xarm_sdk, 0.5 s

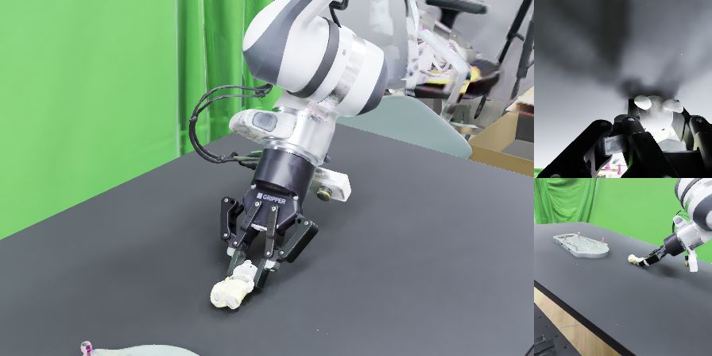R 548 -59 18, -13 65 -75, -98 -20 0, 32. Camera -41 546 566, 61 -66 -44, -74 -68 0
arm.set_servo_cartesian([548.1, -58.9, 18.5, 180.0, 41.5, -78.4])
arm.set_gripper_position(325)

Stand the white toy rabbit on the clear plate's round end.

arm.set_servo_cartesian([532.2, -18.2, 69.7, 180.2, 20.3, -71.7])
arm.set_gripper_position(3)
